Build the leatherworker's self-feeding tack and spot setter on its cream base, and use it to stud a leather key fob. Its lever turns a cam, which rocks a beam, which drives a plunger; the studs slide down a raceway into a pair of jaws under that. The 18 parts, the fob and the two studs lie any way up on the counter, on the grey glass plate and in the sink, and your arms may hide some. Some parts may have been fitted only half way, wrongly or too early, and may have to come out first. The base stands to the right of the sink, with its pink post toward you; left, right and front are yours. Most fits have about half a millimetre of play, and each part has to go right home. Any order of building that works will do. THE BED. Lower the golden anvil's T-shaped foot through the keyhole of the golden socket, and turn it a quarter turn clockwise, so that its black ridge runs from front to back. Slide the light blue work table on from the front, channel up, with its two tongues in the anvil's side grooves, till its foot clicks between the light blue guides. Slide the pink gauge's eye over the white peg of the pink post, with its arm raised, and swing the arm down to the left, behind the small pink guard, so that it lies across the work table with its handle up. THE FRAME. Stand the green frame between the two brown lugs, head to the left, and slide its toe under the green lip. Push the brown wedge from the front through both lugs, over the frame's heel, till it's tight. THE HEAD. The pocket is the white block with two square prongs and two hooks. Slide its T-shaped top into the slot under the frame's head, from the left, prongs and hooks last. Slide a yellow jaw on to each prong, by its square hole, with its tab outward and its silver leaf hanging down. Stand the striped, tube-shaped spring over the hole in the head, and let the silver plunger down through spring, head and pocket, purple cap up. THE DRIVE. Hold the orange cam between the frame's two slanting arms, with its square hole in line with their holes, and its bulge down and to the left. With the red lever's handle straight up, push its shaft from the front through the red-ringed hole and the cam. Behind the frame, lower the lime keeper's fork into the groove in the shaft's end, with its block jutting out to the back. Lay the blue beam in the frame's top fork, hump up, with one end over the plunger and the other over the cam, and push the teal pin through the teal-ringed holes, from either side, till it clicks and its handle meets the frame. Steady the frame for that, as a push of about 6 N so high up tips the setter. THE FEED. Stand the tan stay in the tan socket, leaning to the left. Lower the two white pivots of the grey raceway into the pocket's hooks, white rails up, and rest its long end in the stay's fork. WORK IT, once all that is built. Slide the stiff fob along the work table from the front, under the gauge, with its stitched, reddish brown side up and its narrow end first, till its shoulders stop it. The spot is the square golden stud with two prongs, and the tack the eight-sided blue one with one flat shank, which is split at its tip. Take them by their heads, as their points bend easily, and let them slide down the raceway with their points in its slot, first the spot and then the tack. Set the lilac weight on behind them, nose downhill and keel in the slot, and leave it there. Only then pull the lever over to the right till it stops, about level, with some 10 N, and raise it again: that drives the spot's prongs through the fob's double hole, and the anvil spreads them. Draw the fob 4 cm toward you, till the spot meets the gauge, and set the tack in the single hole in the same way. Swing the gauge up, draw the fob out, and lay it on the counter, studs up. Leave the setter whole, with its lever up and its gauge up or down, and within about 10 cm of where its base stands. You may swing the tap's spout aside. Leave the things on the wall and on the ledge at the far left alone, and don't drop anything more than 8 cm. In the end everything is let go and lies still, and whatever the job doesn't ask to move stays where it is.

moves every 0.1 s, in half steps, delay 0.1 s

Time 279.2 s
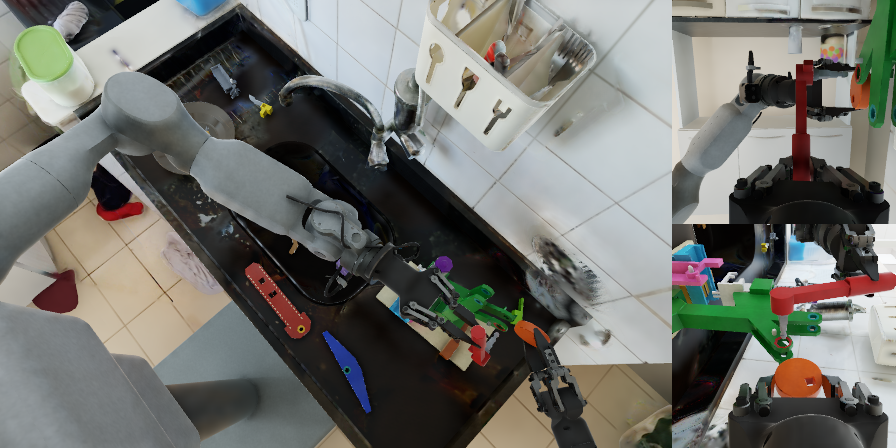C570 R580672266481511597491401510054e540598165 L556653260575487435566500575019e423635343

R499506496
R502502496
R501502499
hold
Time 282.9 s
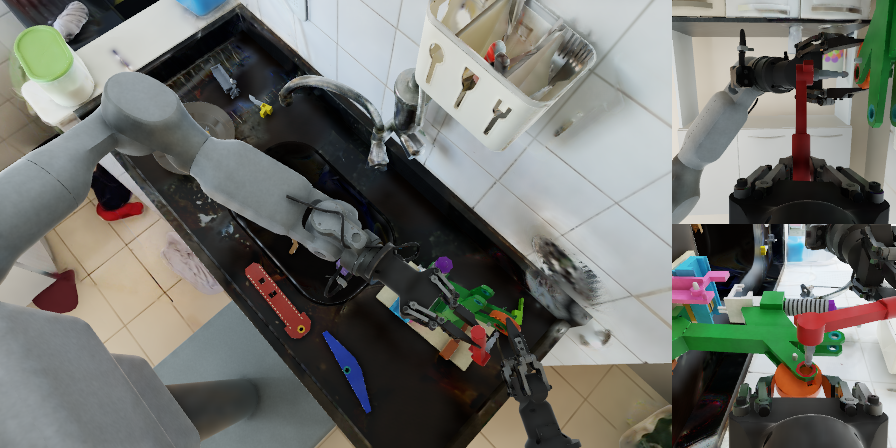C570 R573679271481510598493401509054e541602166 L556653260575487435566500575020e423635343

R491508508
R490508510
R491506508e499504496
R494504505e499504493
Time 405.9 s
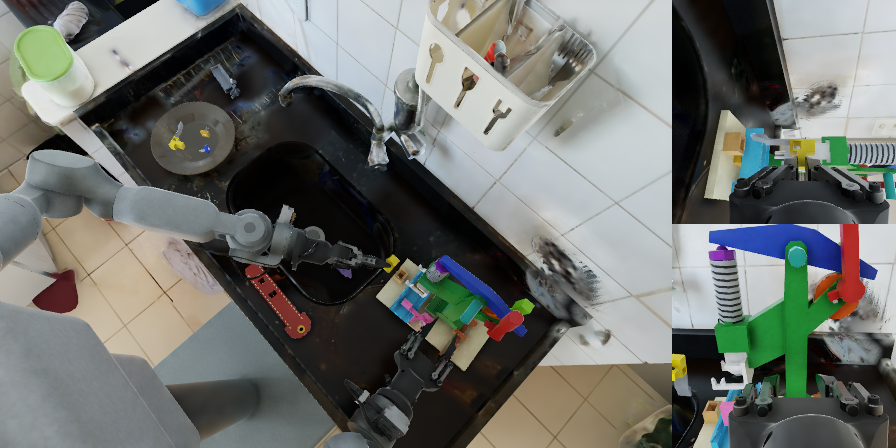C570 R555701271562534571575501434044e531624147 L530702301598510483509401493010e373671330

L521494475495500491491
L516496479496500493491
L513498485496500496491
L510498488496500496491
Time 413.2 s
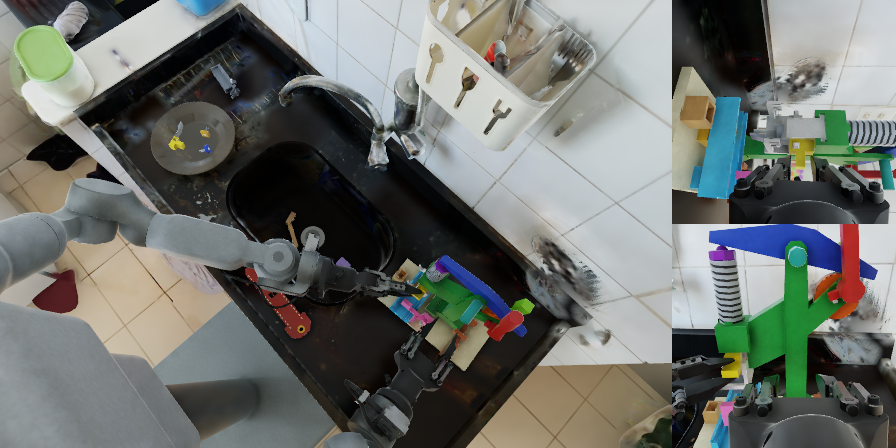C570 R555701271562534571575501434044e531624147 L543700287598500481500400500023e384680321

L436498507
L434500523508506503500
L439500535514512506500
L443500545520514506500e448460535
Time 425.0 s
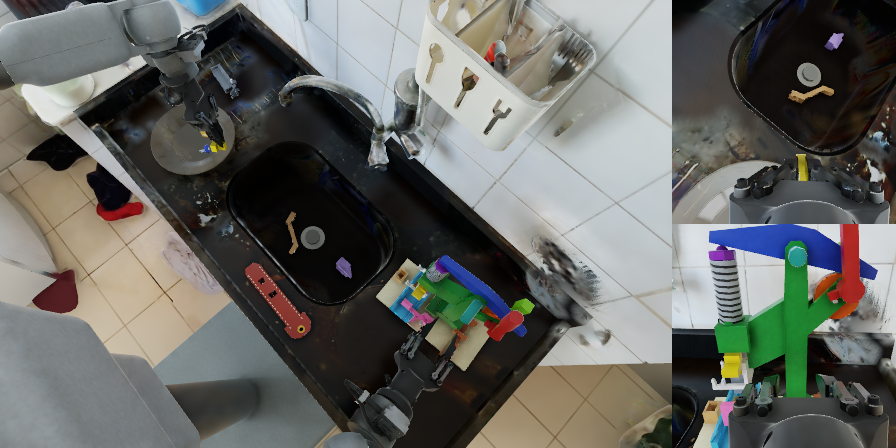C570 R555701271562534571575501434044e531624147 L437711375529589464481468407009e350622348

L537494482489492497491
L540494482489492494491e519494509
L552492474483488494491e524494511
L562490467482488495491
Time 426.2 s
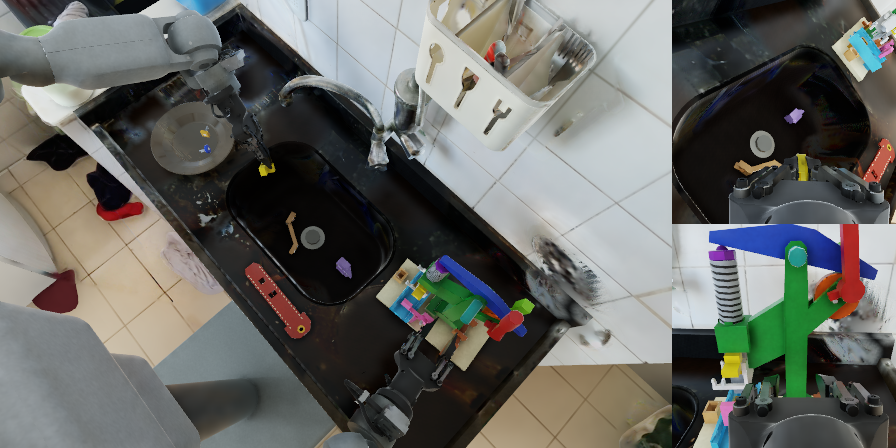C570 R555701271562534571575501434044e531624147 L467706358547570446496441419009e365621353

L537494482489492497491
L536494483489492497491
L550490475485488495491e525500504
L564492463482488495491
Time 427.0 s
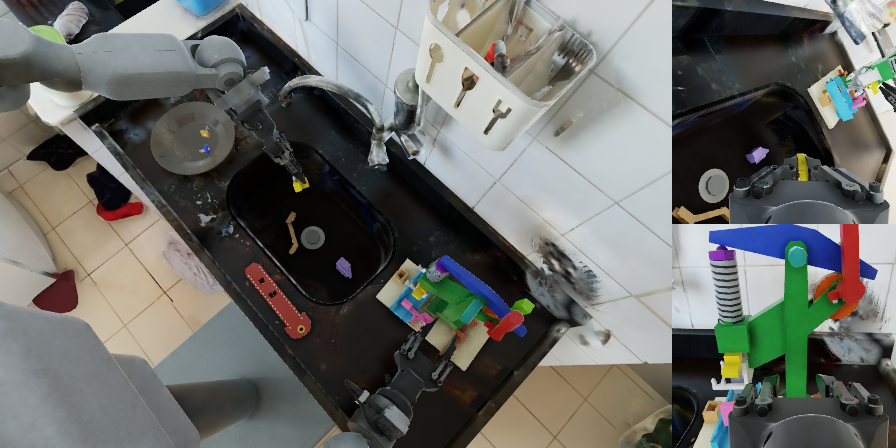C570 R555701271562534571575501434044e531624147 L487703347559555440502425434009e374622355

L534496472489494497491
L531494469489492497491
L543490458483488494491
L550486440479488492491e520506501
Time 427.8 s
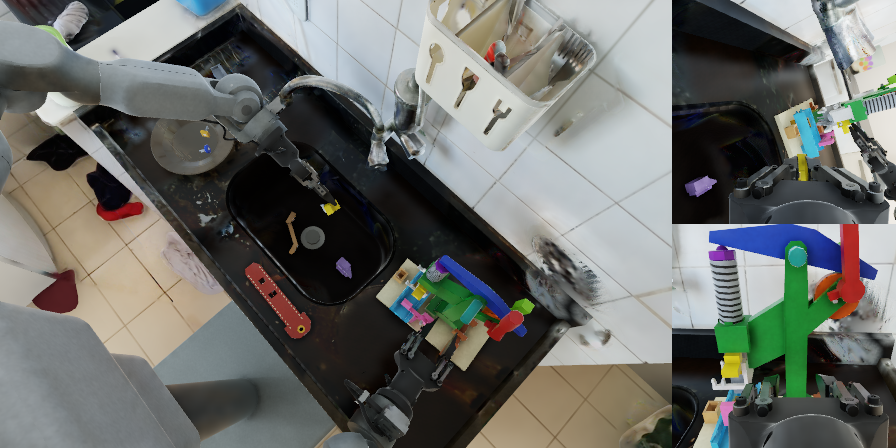C570 R555701271562534571575501434044e531624147 L504700332571538440506413452009e381624355

L535494467487494495491
L538492473489494497491e527502500
L555486474483488494491e534508498
L564488460480488494491
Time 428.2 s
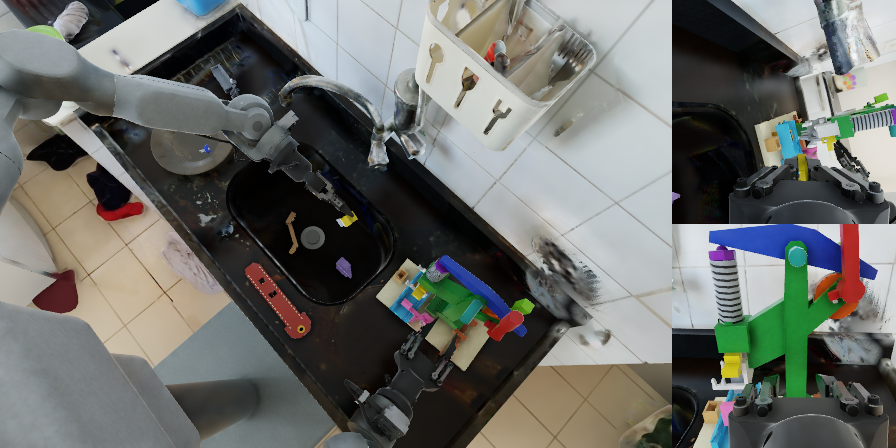C570 R555701271562534571575501434044e531624147 L513699325576528441505407463009e385627355

L536498477489492497491
L539494480489492497491
L556486478483488494491
L566488463480488494491
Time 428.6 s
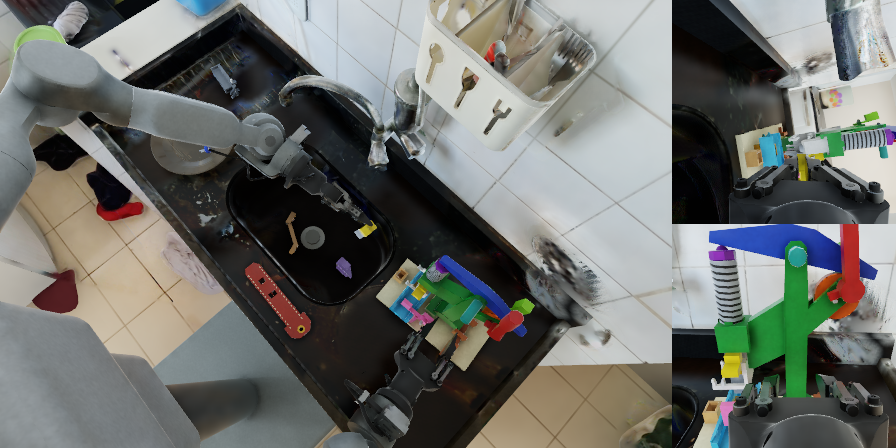C570 R555701271562534571575501434044e531624147 L523697320581520444505404473009e391631354

L539494477489492497491
L540494482489492494491
L556490478483488494491
L561494465482488495491
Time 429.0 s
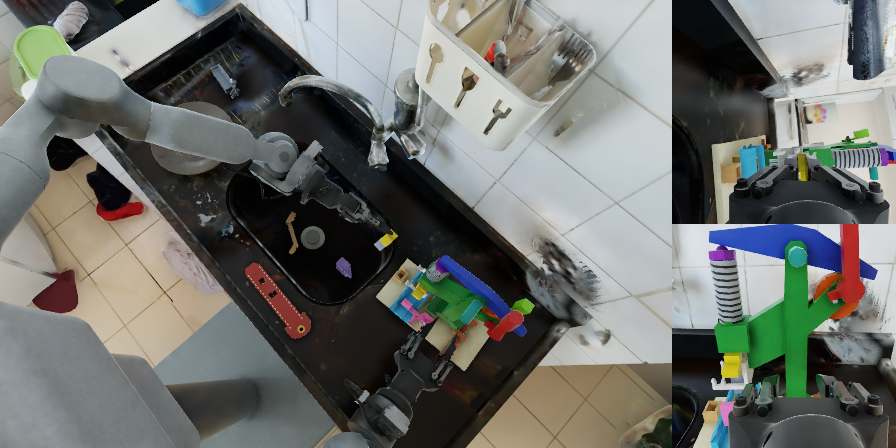C570 R555701271562534571575501434044e531624147 L532696314585511448503401483009e397636351

L539494480489492497491
L530504488492494497491
L531510493492492497491
L527512488492494497491
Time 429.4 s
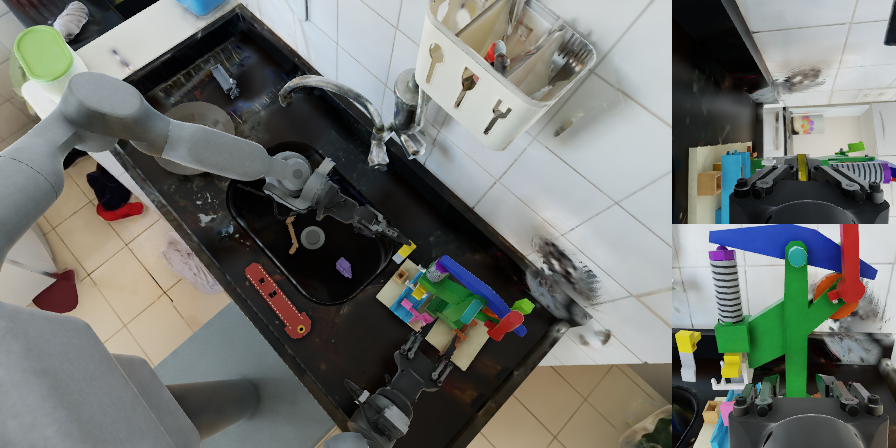C570 R555701271562534571575501434044e531624147 L541697309588505452502400492010e403642348

L521508494492494497491
L521504499494494497491
L517504498496496498491
L514502498496496498491e502524487
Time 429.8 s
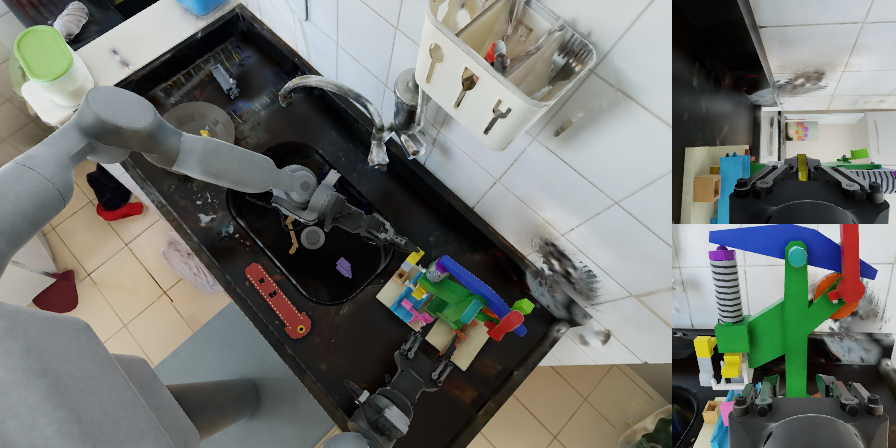C570 R555701271562534571575501434044e531624147 L545699307589502455501400496010e406646346

L513502499496496498491e501528486
L514502498494496497491
L514502498
L508500500
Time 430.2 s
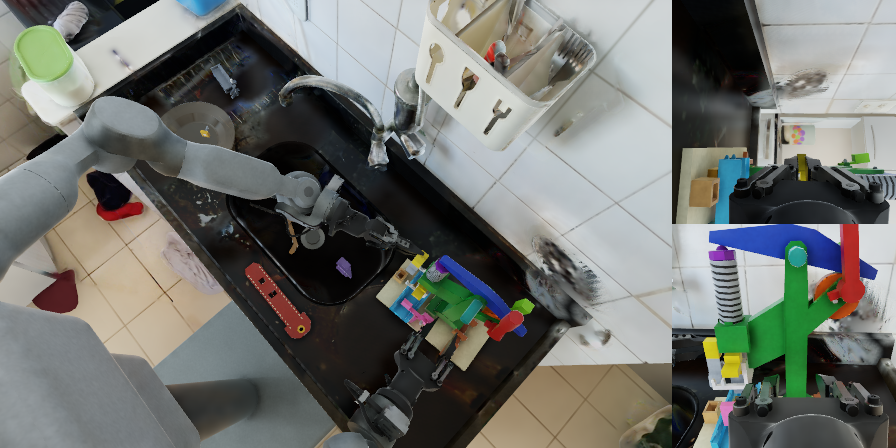C570 R555701271562534571575501434044e531624147 L547700306590500456500400499010e407650343

L504498504
L503496506
L503496506
L503496506
L503496506
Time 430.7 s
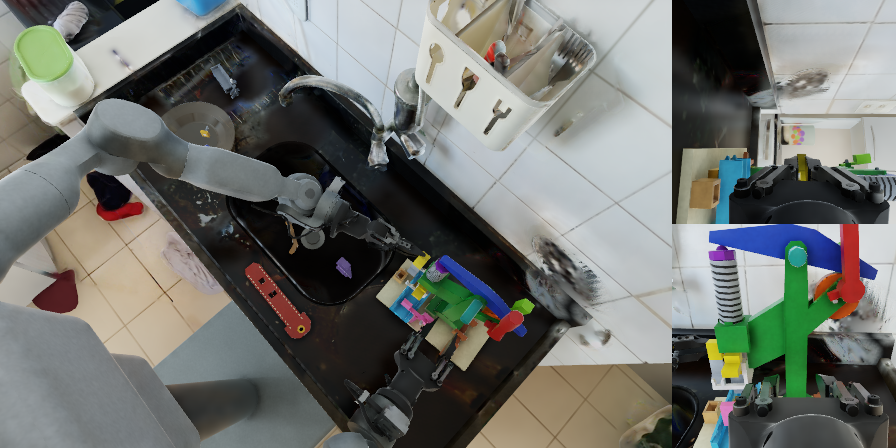C570 R555701271562534571575501434044e531624147 L548700306590500456499400499010e408651343

L501496501
hold
hold
hold
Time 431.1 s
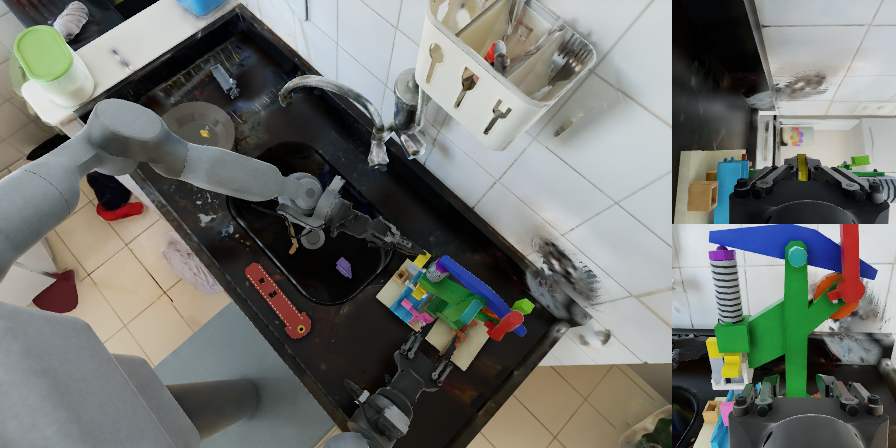C570 R555701271562534571575501434044e531624147 L548700306590499457499400499010e408651343

hold
L503500497
L507502496500496500491
L510502493
L509502486500498500491
L509500489e497516491
L506500492e496516493
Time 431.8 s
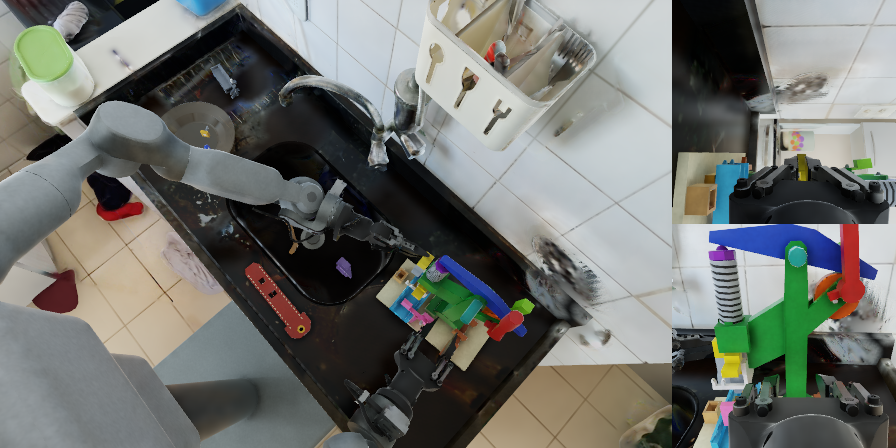C570 R555701271562534571575501434044e531624147 L550700305591500459499400499010e408652342

L505500493
L506500495
L506500495
L504502496
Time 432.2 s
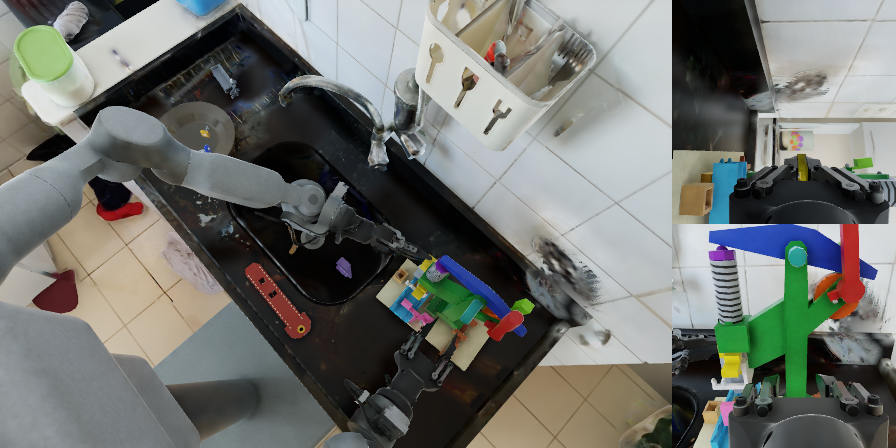C570 R555701271562534571575501434044e531624147 L551700303591499459499400499010e408654341

hold
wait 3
L503500500
hold
L507500493
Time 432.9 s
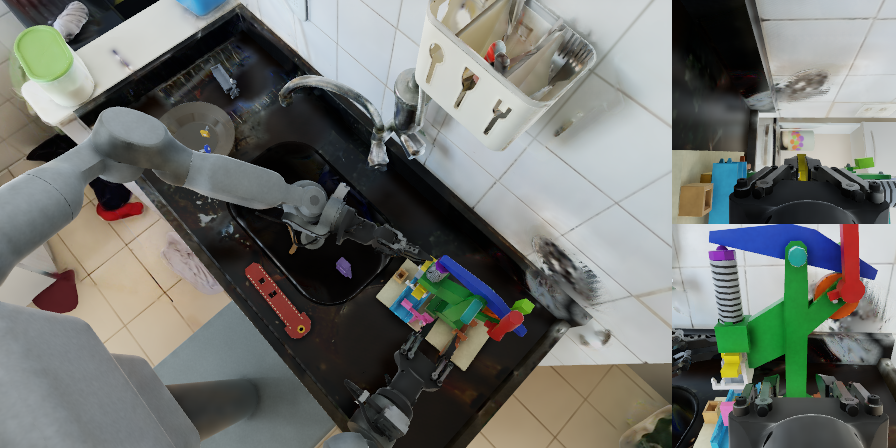C570 R555701271562534571575501434044e531624147 L551700303591499459499400499010e409654341

L510500490
L512500489
L512500492
L509500495e499514493
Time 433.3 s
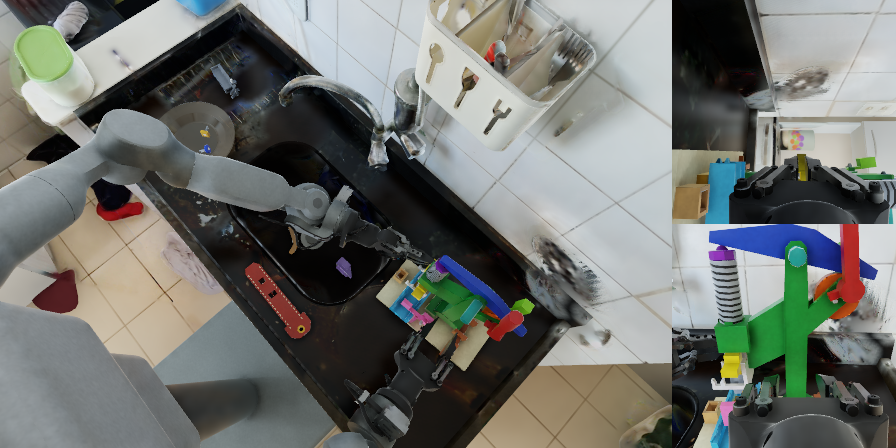C570 R555701271562534571575501434044e531624147 L553700301591499459499400499010e410654340

L506500497e496514493
L504500499
L506500495
L506500495
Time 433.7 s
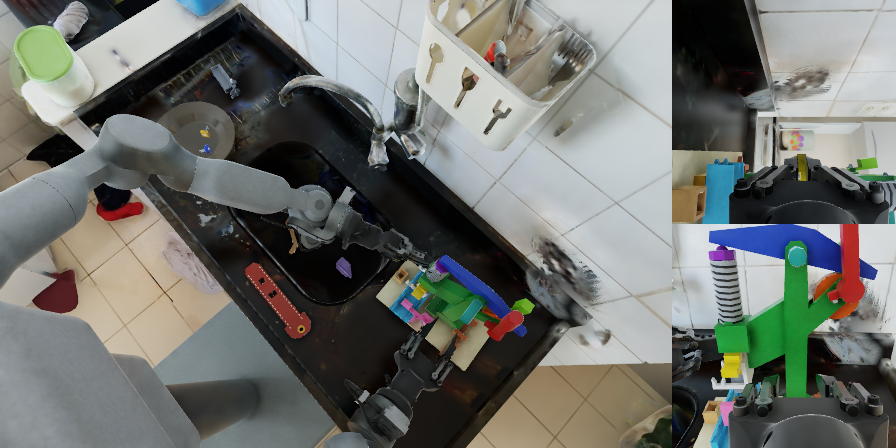C570 R555701271562534571575501434044e531624147 L554700300591499459499400499010e410656339

hold
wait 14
L500500497500498500514
L500500497500498500506
hold
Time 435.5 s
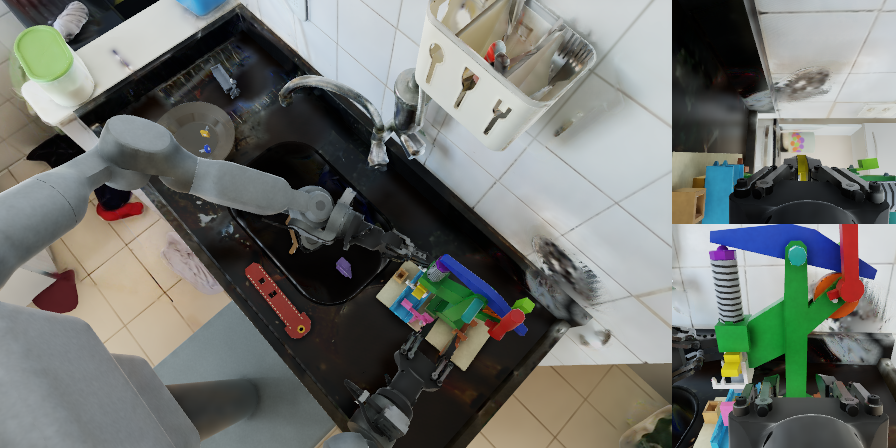C570 R555701271562534571575501434044e531624147 L555700300592499460499400499014e411656339

hold
hold
hold
hold
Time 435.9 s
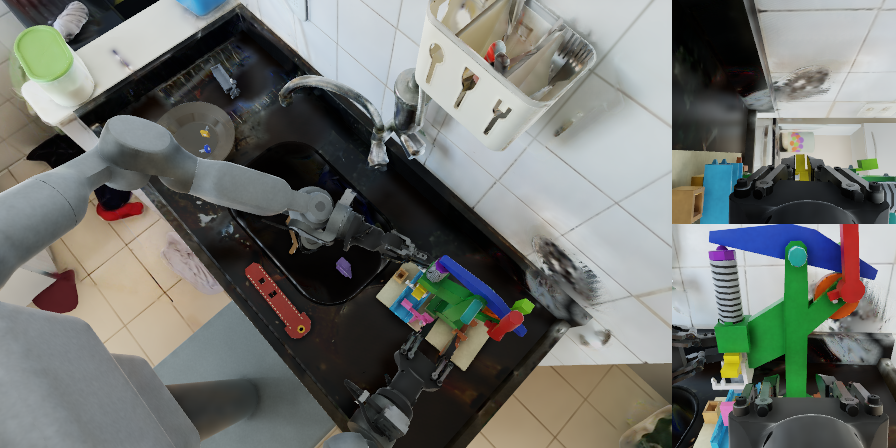C570 R555701271562534571575501434044e531624147 L555700300592499460499400499015e410656339

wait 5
L488500505
L475500512
L454500521
L441500522
L443516523511512498500
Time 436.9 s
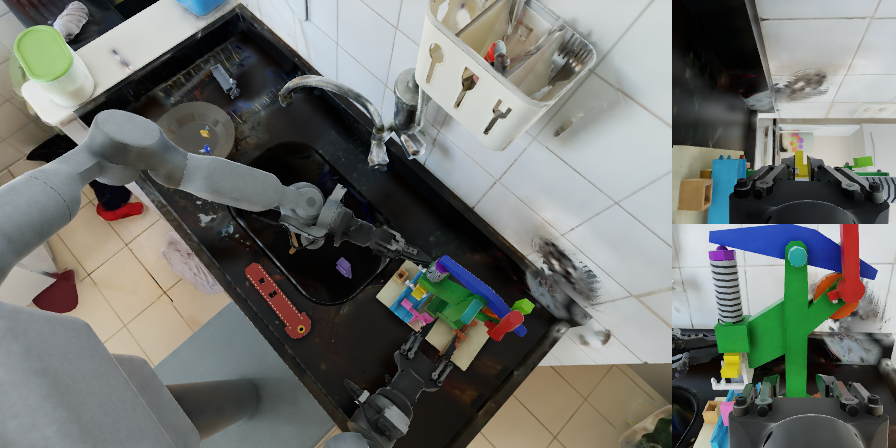C570 R555701271562534571575501434044e531624147 L548700303592499460499400499015e406655341

L450530522523524492500
L456538535529524493500e510490505
L460540542530522494500e514490503
L459538538529524493500
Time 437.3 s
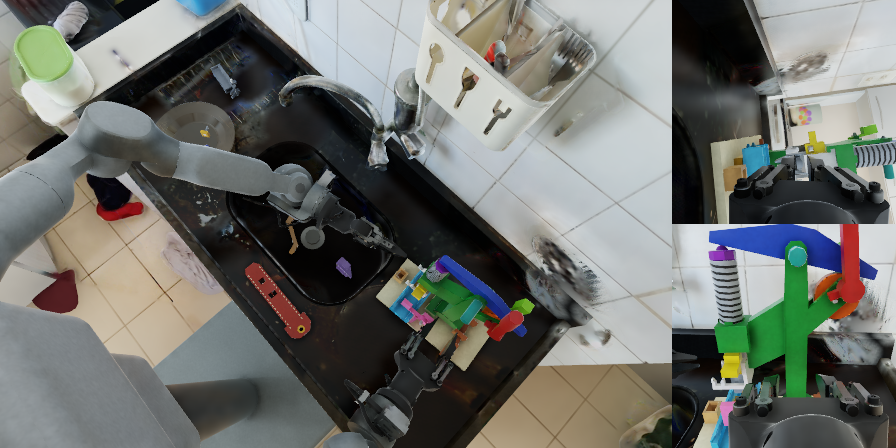C570 R555701271562534571575501434044e531624147 L537706307584502446493401484015e403653343

L460536540530524491500
L459540538530524494500
L458540537530524494500
L459538538530524491500
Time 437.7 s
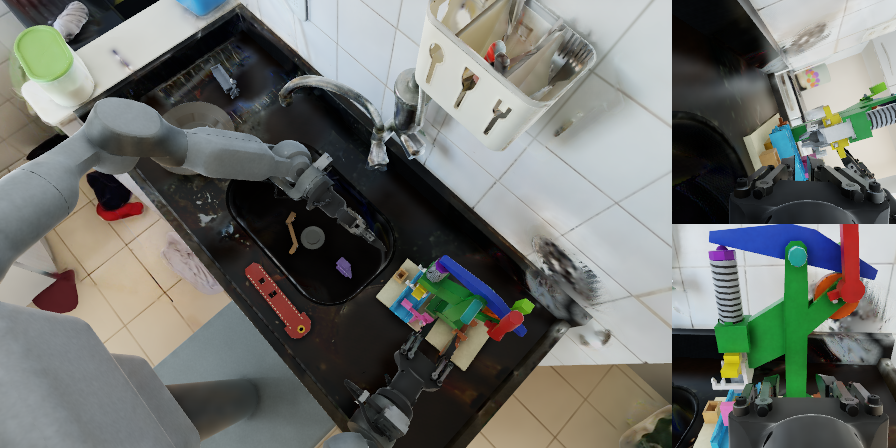C570 R555701271562534571575501434044e531624147 L528713313573510433482407467015e408650343

L457538539530524491500
L457540539531524493500
L457538539531524493500
L459538538530524494500
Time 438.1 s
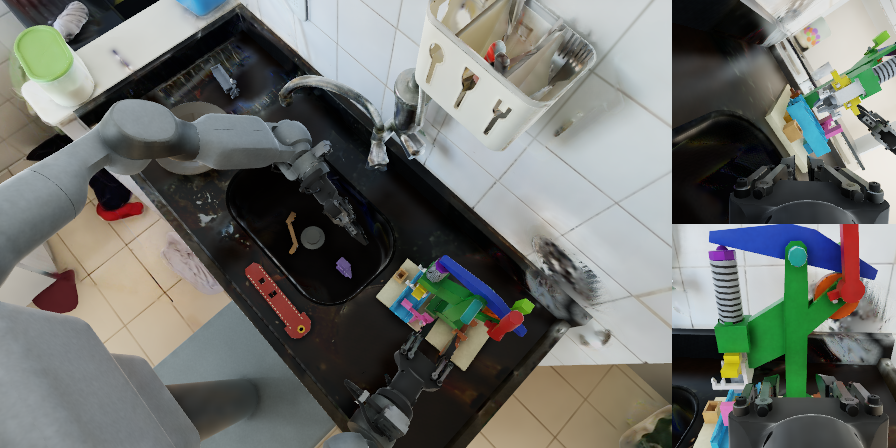C570 R555701271562534571575501434044e531624147 L518721318561520423469417453015e415649341

L459538538530524494500
L459536538531524493500
L456536538530524491500
L456536538529526493500
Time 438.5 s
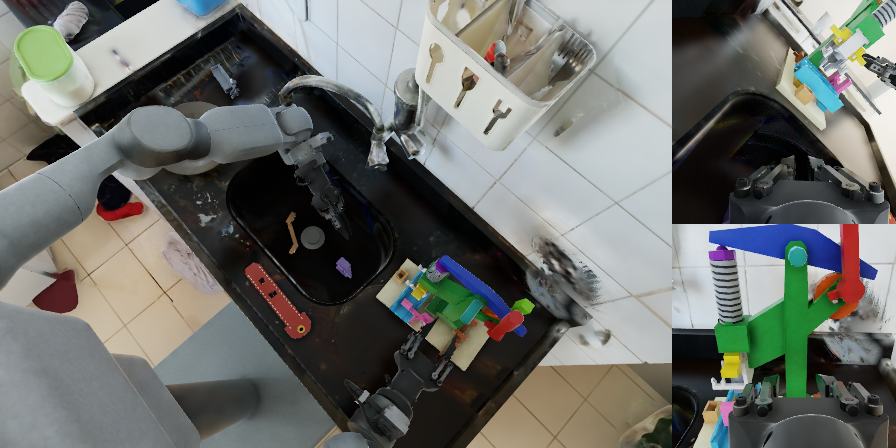C570 R555701271562534571575501434044e531624147 L509729325548534419455430444015e421648339

L456538535530526494500
L456536535529526493500
L458534534527526491500
L455536534529528493500
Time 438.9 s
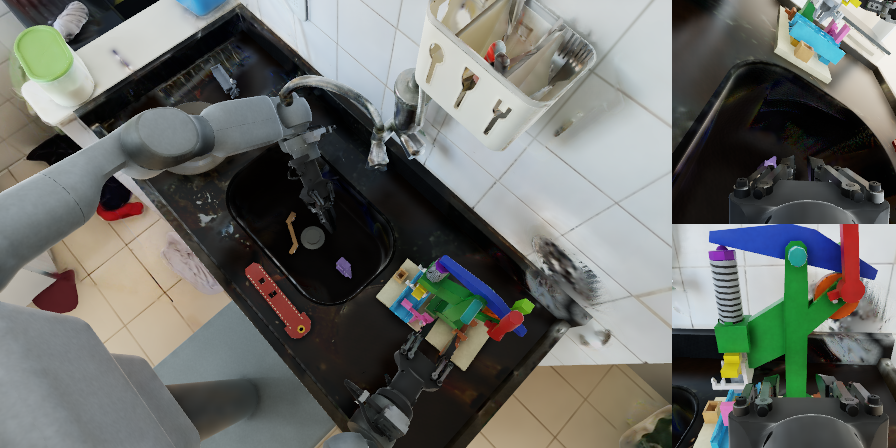C570 R555701271562534571575501434044e531624147 L499737331536549420441446440015e423647338

L456534532529528493500
L458532534529526493500
L454534532529526493500
L452534528529526493500
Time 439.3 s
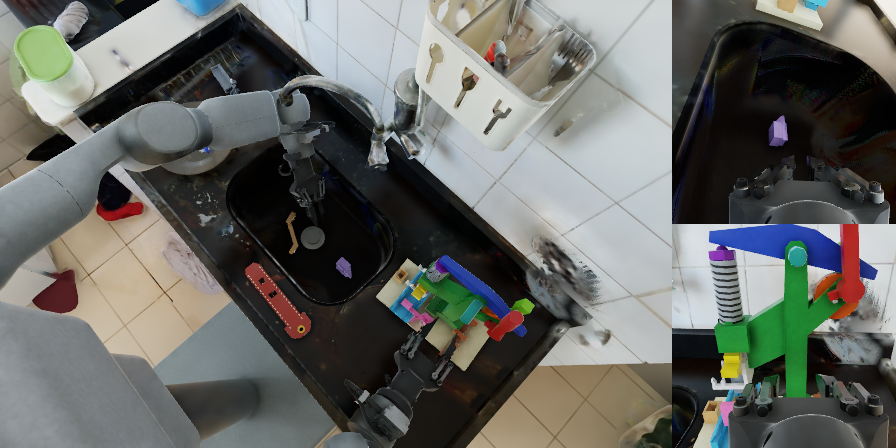C570 R555701271562534571575501434044e531624147 L490745338524563426427462443015e422644340

L455532525527526494500
L454530524527528494500e474470524
L454532527527528494500e471470524
L480512511513514493500
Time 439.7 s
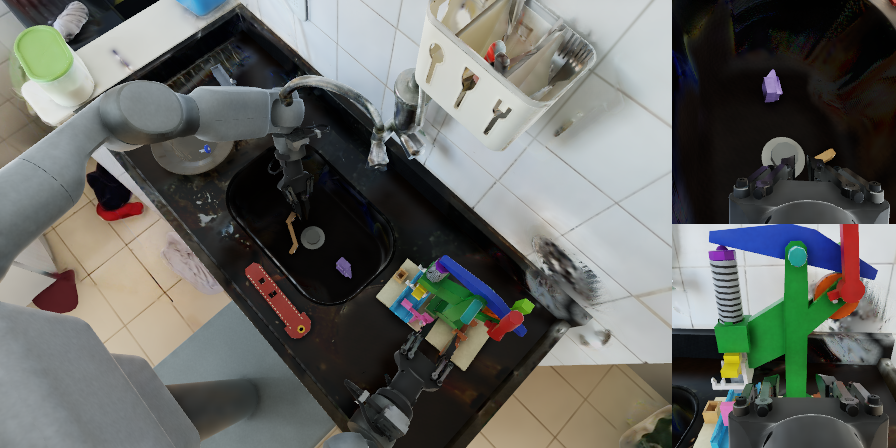C570 R555701271562534571575501434044e531624147 L480753345514577438416477452015e418637345

L480512508512514495500
L472520517517518495500
L470520517517516495500
L484508506509510497500
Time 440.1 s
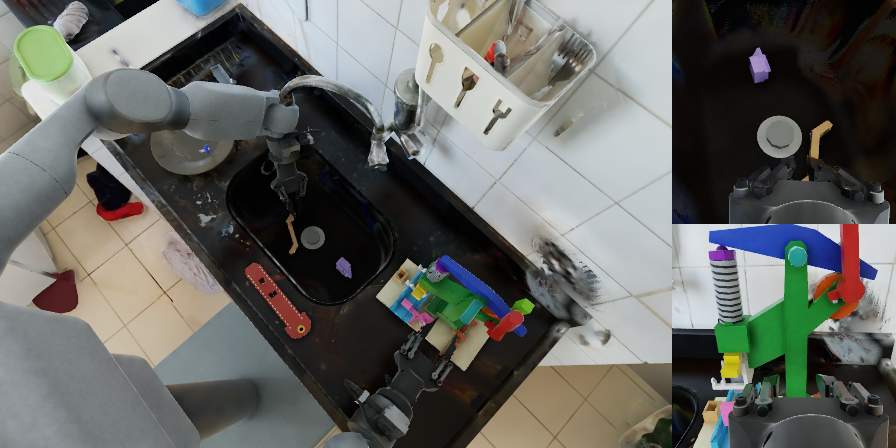C570 R555701271562534571575501434044e531624147 L475757348511583445410486459015e415633348

L486506505507508499500
L488510511510508499500
L485508511509508497500
L487506509507508499500
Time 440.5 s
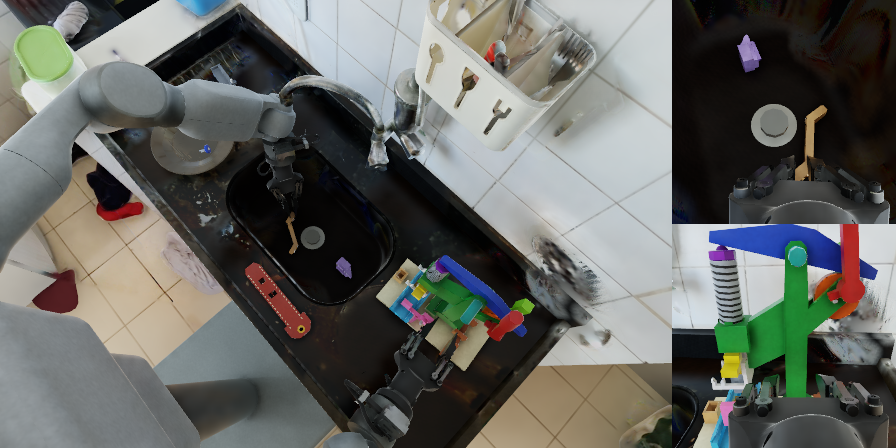C570 R555701271562534571575501434044e531624147 L472759349510586450407489464015e413631349

L488506508507506499500
L491506508507506499500
L488506508507506499500
L491504508506506497500e486500505
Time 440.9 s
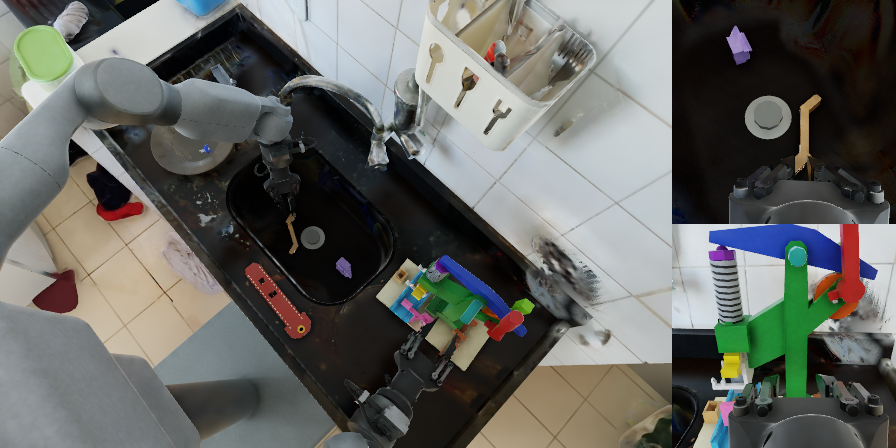C570 R555701271562534571575501434044e531624147 L469761351508588454406492468015e412629350

L496500504e487502504
hold
hold
hold
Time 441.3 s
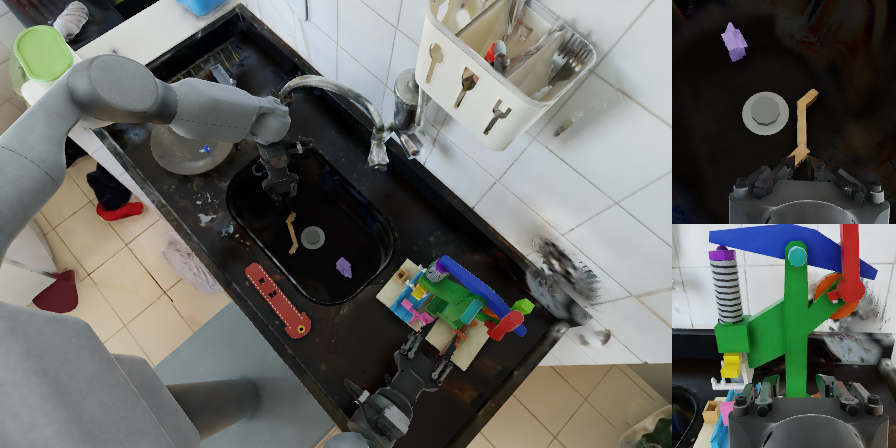C570 R555701271562534571575501434044e531624147 L468761352509589455405494469015e411629350

hold
hold
L504508480501500501514
L507514463500500500514
L509512459499502499510
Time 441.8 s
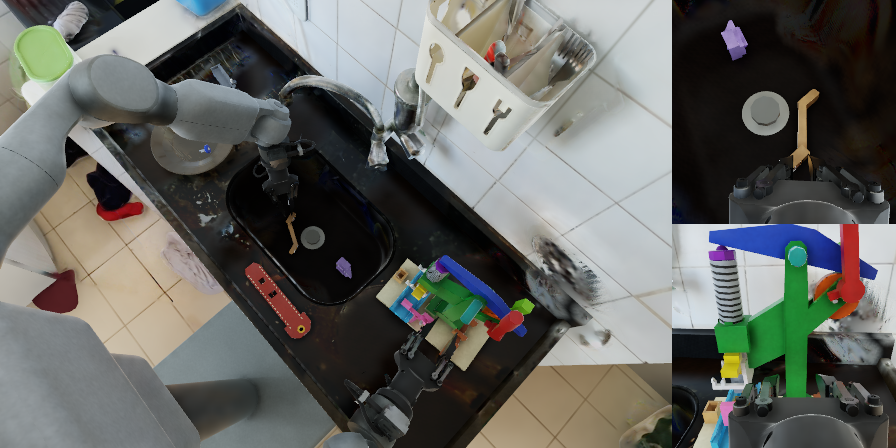C570 R555701271562534571575501434044e531624147 L469763350508589456405494469023e411629350

L504516475
L501518480
L501520483
L499516487
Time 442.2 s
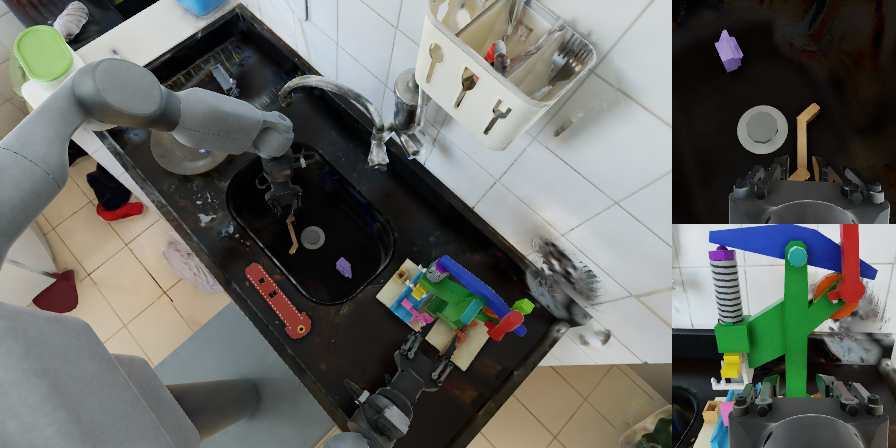C570 R555701271562534571575501434044e531624147 L470765344509589455405494470028e412630350

L500514489
L500510494
L500512494
L499514496
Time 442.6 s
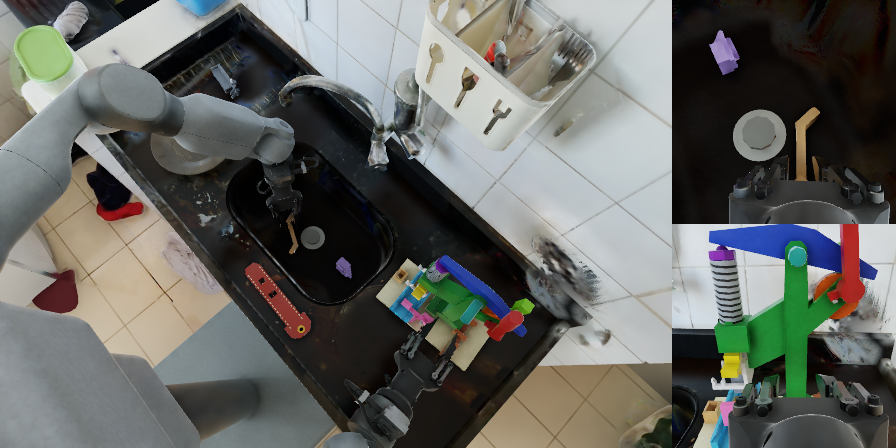C570 R555701271562534571575501434044e531624147 L471768342508589455405494470028e413632349

L500514497
L500508500
hold
hold
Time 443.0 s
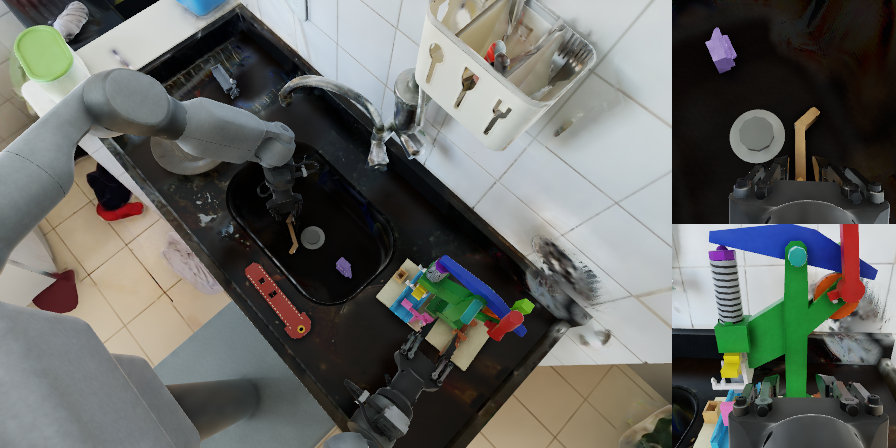C570 R555701271562534571575501434044e531624147 L470770341508589455405494470028e414633348

hold
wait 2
L500500500500500500471
L499500499500500500471
L500500500500500500482
